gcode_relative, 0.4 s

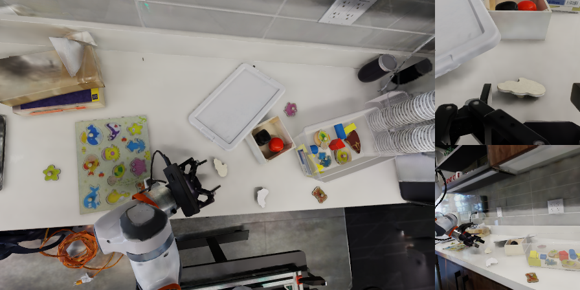R 467 108 57, 40 -80 -44, -89 -45 0, 86. Camera 454 200 700, 16 -17 -97, -4 -99 17

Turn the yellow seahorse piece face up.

G91 G1 X12.2 Y-23.1 Z-19.7 A0.0 B0.0 C0.0 S86.1
